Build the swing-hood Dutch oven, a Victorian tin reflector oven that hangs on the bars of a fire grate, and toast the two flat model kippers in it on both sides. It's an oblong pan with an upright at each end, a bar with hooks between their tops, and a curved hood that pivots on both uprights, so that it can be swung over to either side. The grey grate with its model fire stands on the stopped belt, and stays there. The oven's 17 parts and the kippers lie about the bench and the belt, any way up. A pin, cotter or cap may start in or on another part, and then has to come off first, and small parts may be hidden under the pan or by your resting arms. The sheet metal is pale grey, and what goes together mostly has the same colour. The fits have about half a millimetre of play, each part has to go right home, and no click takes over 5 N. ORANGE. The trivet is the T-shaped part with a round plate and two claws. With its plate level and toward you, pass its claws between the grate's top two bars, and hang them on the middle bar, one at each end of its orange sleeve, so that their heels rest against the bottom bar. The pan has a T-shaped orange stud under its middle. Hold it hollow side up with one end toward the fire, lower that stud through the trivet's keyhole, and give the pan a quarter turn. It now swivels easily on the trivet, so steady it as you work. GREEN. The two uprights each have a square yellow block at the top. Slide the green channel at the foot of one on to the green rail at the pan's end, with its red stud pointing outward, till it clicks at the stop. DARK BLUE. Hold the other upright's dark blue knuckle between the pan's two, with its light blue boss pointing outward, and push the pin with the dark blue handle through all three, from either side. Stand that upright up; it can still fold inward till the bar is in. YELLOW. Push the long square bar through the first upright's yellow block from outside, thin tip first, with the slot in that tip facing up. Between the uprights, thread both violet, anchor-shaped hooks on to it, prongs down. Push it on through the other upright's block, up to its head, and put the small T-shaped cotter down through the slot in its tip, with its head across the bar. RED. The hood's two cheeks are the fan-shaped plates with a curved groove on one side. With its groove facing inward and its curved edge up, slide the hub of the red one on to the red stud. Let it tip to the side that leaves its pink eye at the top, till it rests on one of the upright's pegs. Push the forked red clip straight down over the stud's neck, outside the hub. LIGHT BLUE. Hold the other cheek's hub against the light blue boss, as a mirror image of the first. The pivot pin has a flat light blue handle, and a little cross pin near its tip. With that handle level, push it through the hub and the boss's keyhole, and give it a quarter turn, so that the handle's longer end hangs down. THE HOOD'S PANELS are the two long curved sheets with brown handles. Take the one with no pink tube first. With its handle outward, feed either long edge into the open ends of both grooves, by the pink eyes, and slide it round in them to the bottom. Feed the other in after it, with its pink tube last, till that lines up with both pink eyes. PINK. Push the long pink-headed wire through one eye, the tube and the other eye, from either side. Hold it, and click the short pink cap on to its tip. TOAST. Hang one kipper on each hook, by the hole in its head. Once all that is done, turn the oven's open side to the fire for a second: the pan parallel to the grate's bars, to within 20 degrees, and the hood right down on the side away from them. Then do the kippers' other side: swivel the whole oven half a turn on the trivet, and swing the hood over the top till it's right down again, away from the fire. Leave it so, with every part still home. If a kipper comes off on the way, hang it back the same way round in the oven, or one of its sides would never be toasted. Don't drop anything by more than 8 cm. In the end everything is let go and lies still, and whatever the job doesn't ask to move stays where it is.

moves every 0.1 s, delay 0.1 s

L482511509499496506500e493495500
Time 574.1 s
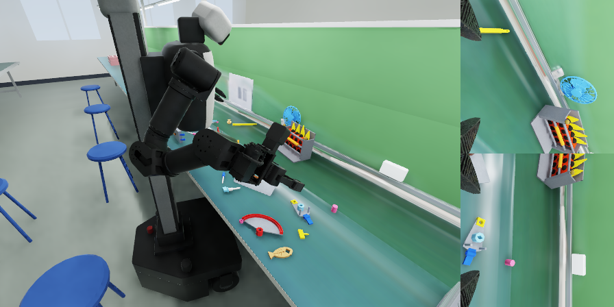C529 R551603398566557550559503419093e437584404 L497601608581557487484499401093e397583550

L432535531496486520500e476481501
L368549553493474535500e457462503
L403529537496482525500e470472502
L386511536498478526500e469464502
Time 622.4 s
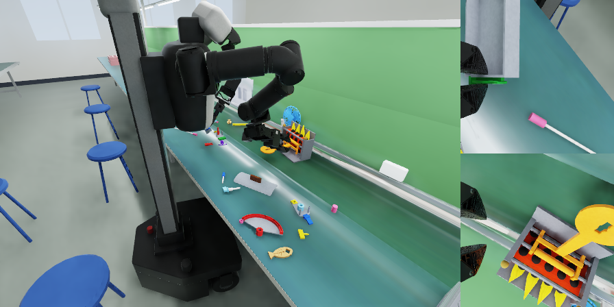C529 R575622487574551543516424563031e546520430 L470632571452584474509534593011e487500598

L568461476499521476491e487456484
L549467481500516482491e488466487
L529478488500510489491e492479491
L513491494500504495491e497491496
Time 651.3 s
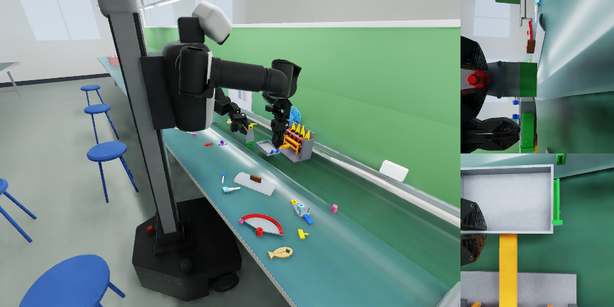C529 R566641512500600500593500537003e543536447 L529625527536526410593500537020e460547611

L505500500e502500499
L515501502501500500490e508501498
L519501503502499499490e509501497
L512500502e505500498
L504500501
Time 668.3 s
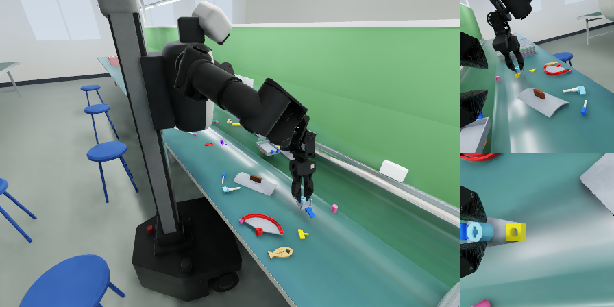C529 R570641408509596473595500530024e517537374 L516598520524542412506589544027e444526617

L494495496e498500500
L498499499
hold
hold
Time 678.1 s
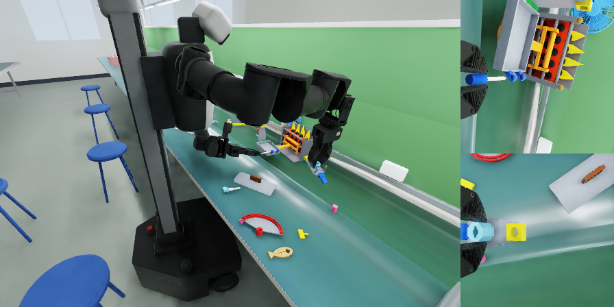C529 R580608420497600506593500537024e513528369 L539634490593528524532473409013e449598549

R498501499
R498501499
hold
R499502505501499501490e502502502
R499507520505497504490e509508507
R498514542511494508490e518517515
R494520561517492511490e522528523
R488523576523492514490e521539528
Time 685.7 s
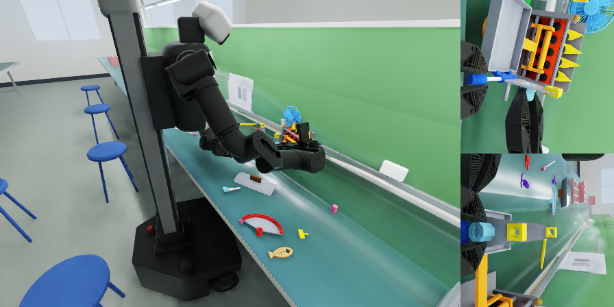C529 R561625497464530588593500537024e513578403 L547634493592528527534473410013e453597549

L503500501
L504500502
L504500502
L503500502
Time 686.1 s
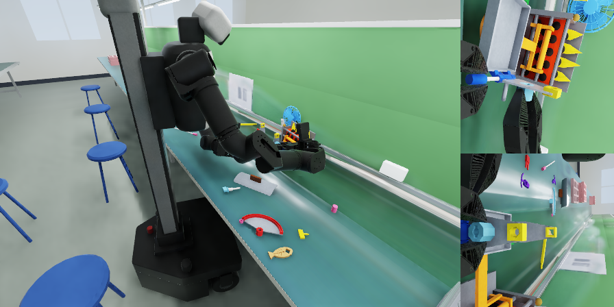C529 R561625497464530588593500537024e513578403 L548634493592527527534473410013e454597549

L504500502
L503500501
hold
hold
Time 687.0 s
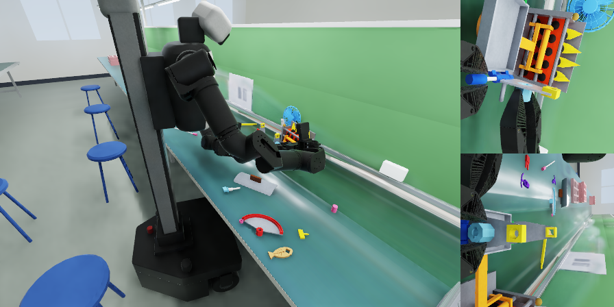C529 R561625497464530588593500537029e513578403 L549634494592527527534474410013e454597549

hold
hold
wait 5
R503497492e500498497
R509492478e502494491
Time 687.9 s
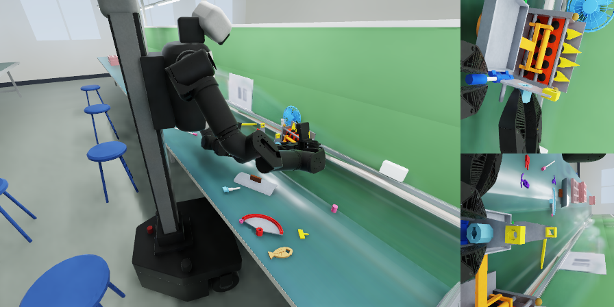C529 R561625497464530588593500538032e513578403 L549634494592527527534474410013e454597549

R513491473e502493490
R510495484e502496494
R504498496
hold
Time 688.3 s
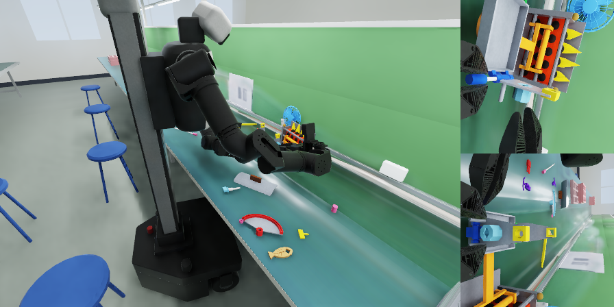C529 R564623490464530588593500537032e514576401 L549634494592527527534474410013e454597549

hold
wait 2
L502500501
L504500502
L505500502
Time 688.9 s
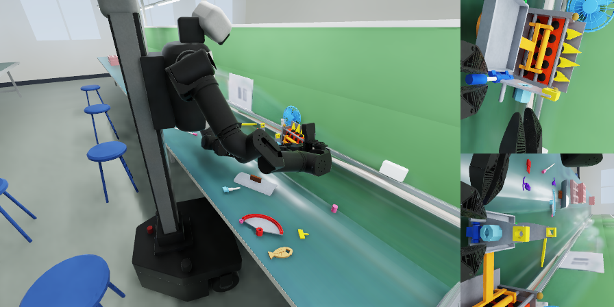C529 R564623490464530588593500537032e514576401 L550634494592527527534474410013e455597549

L505500502
L505500502
L504500502500499500500
L504500502
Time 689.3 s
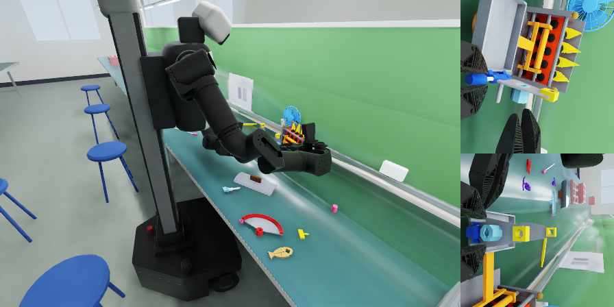C529 R564623490464530588593500537032e514576401 L551634495592527527534474410013e455597549

L504500502
L504500502
L503500502
L504500502
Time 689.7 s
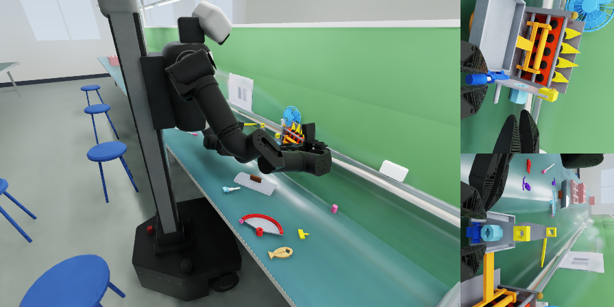C529 R564623490464530588593500537032e514576401 L553634495592527528535474410013e456597549

L504500502
L504500502
L504500502
L504500502
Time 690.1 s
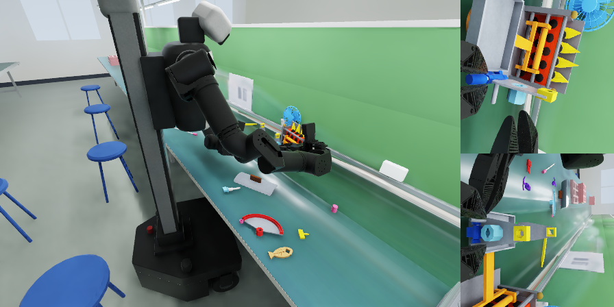C529 R564623490464530588593500537032e514576401 L554634496592527528535474410013e457596549

L503500501
L502500501
hold
hold
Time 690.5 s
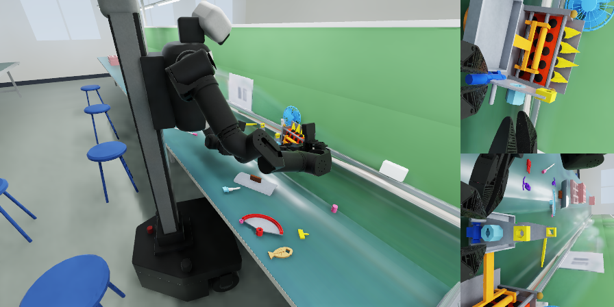C529 R564623490464530588593500537032e514576401 L555634496592527528535474410013e457596549

hold
L501500500500499500514
L500500500500499500508
L500500500500500500505
hold
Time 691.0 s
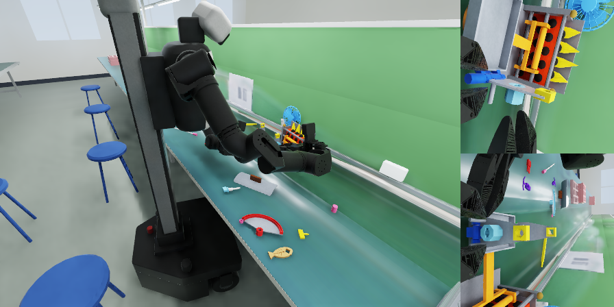C529 R564623490464530588593500537032e514576401 L555634496592527528535474410021e457596548

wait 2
L496498499
L493496498
L492496497
L492497497
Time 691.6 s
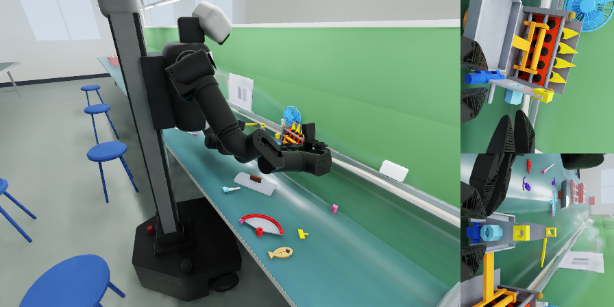C529 R564623490464530588593500537032e514576401 L554633496592527528536474410021e457596549

L492498497
L493498498
L495499498
L495495498
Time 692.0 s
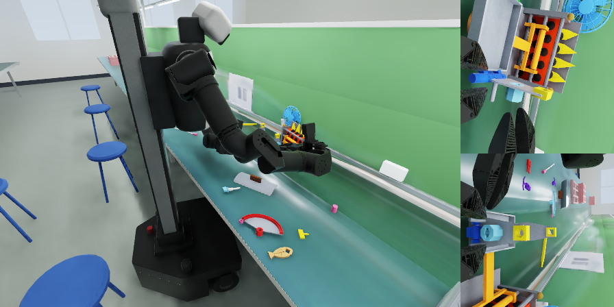C529 R564623490464530588593500537032e514576401 L551631495592527528535474410021e456597550

L493490498
L492487497e491501502
L493490497e490502500
L496496500
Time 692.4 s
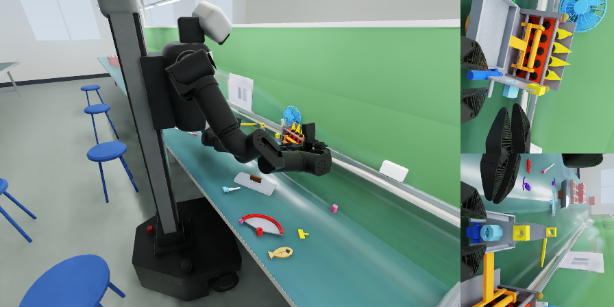C529 R564623490464530588593500537032e514576401 L549627494592527528535474410021e454597550

hold
hold
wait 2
L498501502502501501500e500500504
L495503508506504502500e499498516
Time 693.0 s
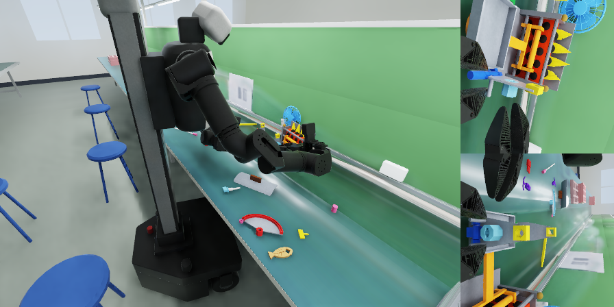C529 R564623490464530588593500537032e514576401 L548627494592527528535474410021e453597552

L491505515510508503500e499495531
L485507523515511504500e498490545
L479507530519514506500e496484555
L472508536521515509500e493476561
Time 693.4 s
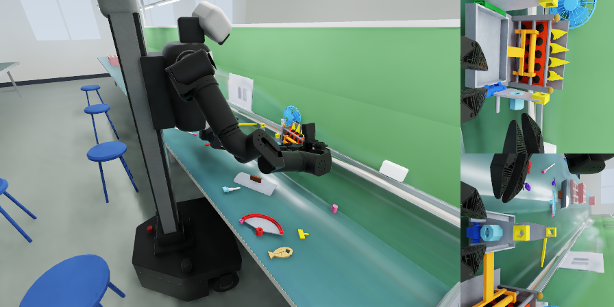C529 R564623490464530588593500537032e514576401 L543629501593528522525493403021e452593565

L467506541522515510500e491469563
L462504544521515511500e489463560
L460502544520514512500e487460555
L461499542518511511500e486460545
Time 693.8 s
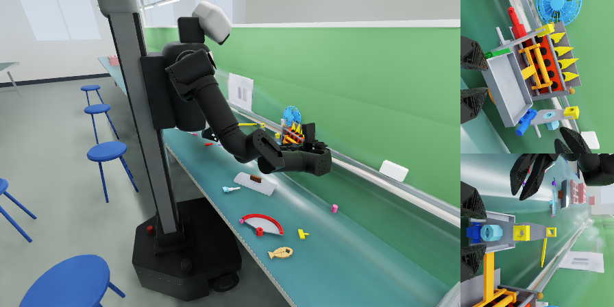C529 R564623490464530588593500537032e514576401 L529633518592537512502526403021e448581588

L465496536515509510500e487464535
L472496527511507508500e489471525
L483496516506504505500e493482514
L493499506502501502500e497493505
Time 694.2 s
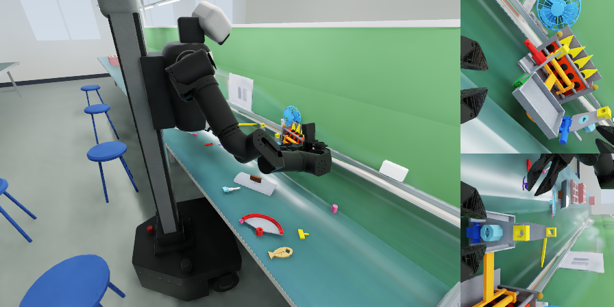C529 R564623490464530588593500537032e514576401 L517632532588546510487544411021e444568602

hold
hold
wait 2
L502502503501501501500e502498501
L509507512503501502500e505492505
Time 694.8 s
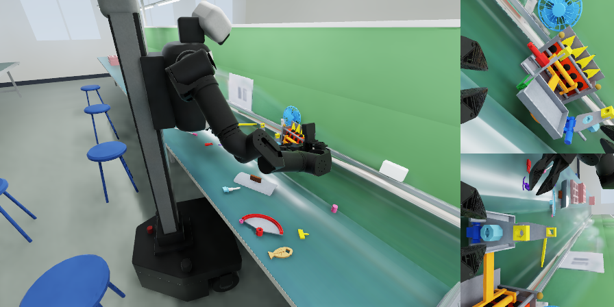C529 R564623490464530588593500537032e514576401 L516632533587547510486544412021e443566604

L519513527505502504500e508484510
L528516544506501506500e509475515
L535514561507499507500e508468518
L541507574506497507500e506463518
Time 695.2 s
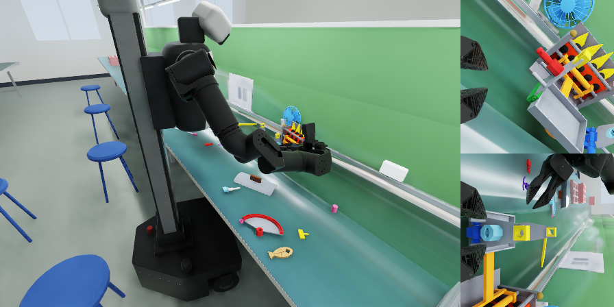C529 R564623490464530588593500537032e514576401 L523638545583554511480548414021e446559608

L543498584505494507500e502459518
L543486590502491506500e497459515
L540475590499488504500e491460513
L536465586496487501500e486464509
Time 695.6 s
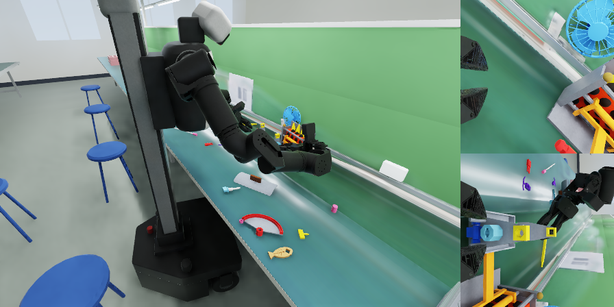C529 R564623490464530588593500537032e514576401 L539638576575564519481547414021e446544614

L531459576493487499500e483469507
L525457565492488497500e482475504
L519459551492490496500e483481502
L513467536493492496500e486487501
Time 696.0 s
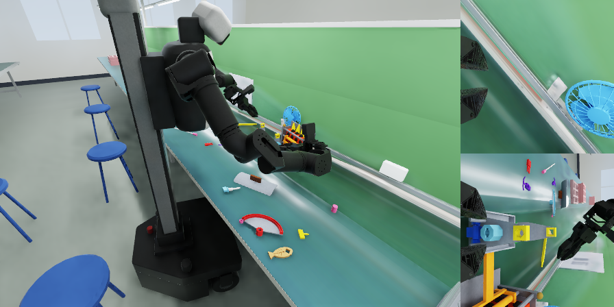C529 R564623490464530588593500537032e514576401 L550623604571566523496537407021e440532617

L508479522496495497500e491493500
L503492509e496497500
L500498502
hold
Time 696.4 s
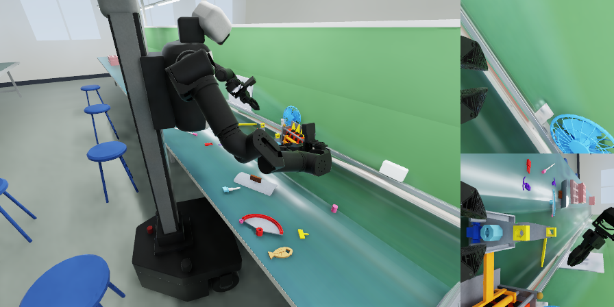C529 R564623490464530588593500537032e514576401 L553616611572565524503532405021e437529617

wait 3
L499505503500500502500e501500500
L494519512500501507500e506501500
L486535525499502515500e512503500
L476547537498500521500e517504500
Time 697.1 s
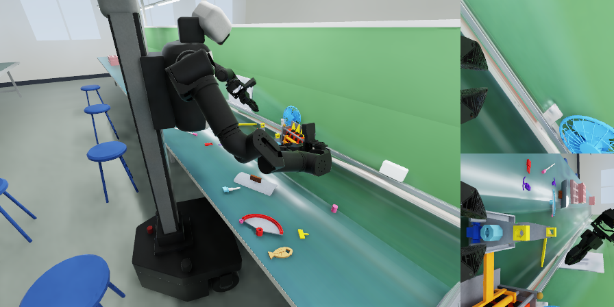C529 R564623490464530588593500537032e514576401 L551622614567571523499531405021e439530617

L466549544497498525500e522506500
L455548543494496527500e524506499
L448540539491492527500e525507498
L444529531489489526500e525507497
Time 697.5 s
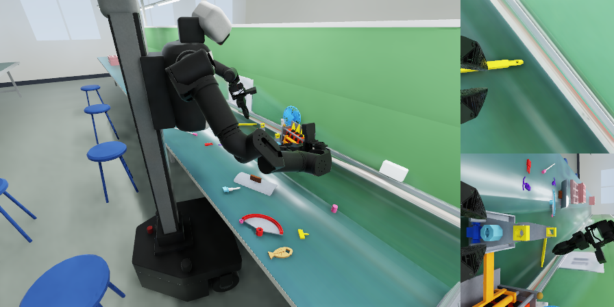C529 R564623490464530588593500537032e514576401 L534642630535592517492521403021e447532617

L447518520488488523500e523506496
L456509510488488519500e521505496
L468503503490489514500e516504497
L483500501495493507500e509502498
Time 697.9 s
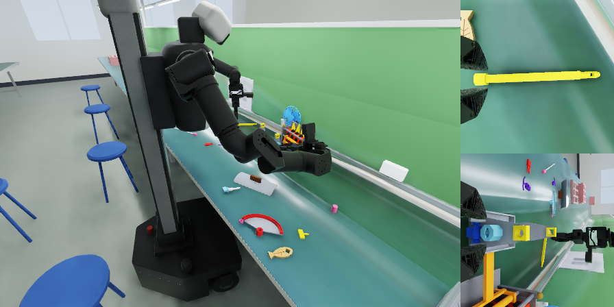C529 R564623490464530588593500537032e514576401 L512649636502600503504503400021e455534615

L494500500498497502500e503501499
hold
hold
hold
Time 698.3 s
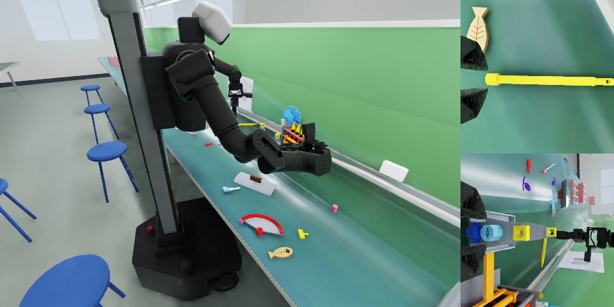C529 R564623490464530588593500537032e514576401 L509649636498600499508500400021e457534615

hold
L500506500500500500513
L499511499500501500513
L498515499500501500510
L497515500
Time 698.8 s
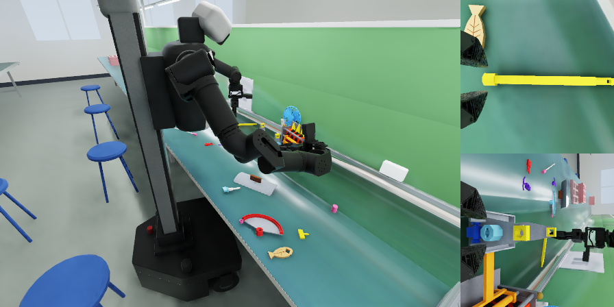C529 R564623490464530588593500537032e514576401 L510652636499600500508500400030e457535615

L498510500
L499508500
L500510500
L498509500
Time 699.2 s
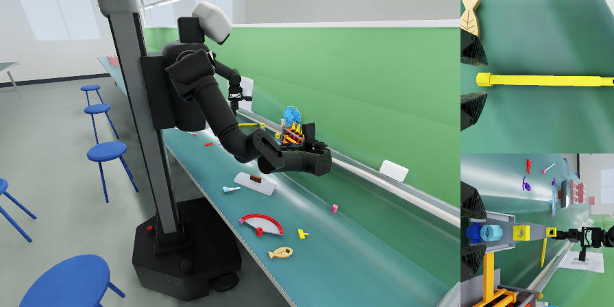C529 R564623490464530588593500537032e514576401 L509656637499600500508500400033e459537614

L498506500
L499503500500500501476
L500501499500500501476
L500501499500500500482
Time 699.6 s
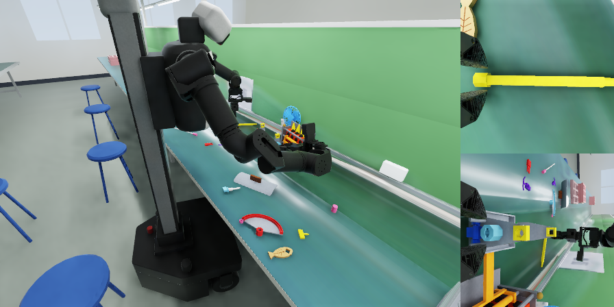C529 R564623490464530588593500537032e514576401 L509658636498600499508500400023e460538614

L499500500500500500492
L499500500500500500492
L499500500500500500492
L499494500
L500488500
L502485501
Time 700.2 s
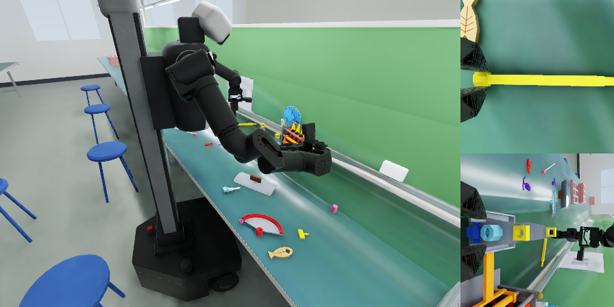C529 R564623490464530588593500537032e514576401 L508657636497600499507500400018e459538614

L503488501
L502488501
L501485500
L503483500
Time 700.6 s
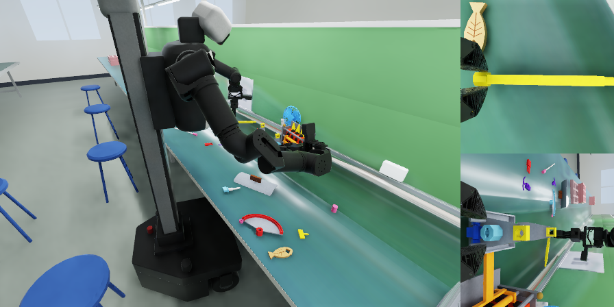C529 R564623490464530588593500537032e514576401 L508652636497600499507500400018e457535615

L504488500
L503494501
L501498501
L501498501
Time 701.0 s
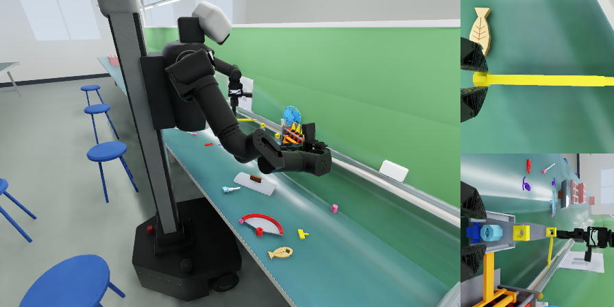C529 R564623490464530588593500537032e514576401 L509648636497600499507500400018e456534615

L501498500
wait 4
R500499500e499499497
R503498500498502497500e499496492
R506497501496503494500e499492485
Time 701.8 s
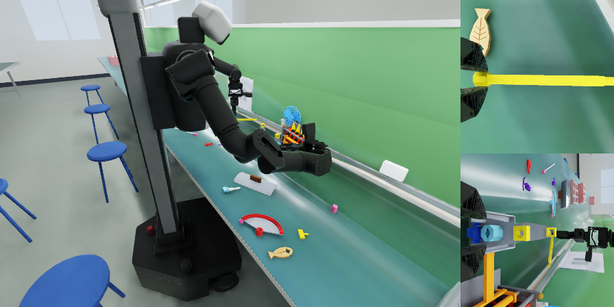C529 R565622490465531589593499537032e514575400 L509648636498600499508500400018e456534615

R505497500495503491500e499488480
R503497500493503489500e498484475
R501494500493504487500e497479471
R497492501494504486500e495476468
